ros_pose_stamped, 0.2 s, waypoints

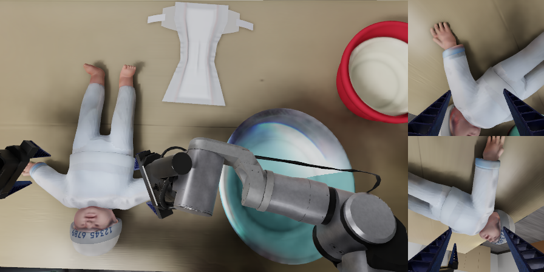R 316 158 167, -3 45 -89, -92 -35 -15, 85. L 355 435 130, 11 -19 -98, 79 -58 20, 86. Camera 321 9 970, 14 1 -99, 1 -100 -1
right_pose: {position: {x: 0.3157, y: 0.1578, z: 0.1667}, orientation: {x: -0.811, y: 0.538, z: 0.140, w: 0.183}}
right_gripper: {position: 0.0850}
left_pose: {position: {x: 0.3550, y: 0.4352, z: 0.1299}, orientation: {x: 0.889, y: 0.444, z: 0.007, w: 0.111}}
left_gripper: {position: 0.0863}

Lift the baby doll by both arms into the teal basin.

right_pose: {position: {x: 0.3129, y: 0.1607, z: 0.1444}, orientation: {x: -0.808, y: 0.542, z: 0.143, w: 0.182}}
right_gripper: {position: 0.0855}
left_pose: {position: {x: 0.3430, y: 0.4456, z: 0.1217}, orientation: {x: 0.880, y: 0.464, z: -0.028, w: 0.104}}
left_gripper: {position: 0.0857}
